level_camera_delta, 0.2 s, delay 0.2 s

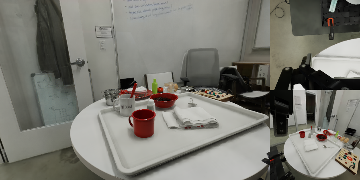R 503 -36 398, 15 97 -21, -91 5 -41, 84. Camera 301, -1 25 97, 100 5 0

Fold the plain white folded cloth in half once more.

R488540529501510519500
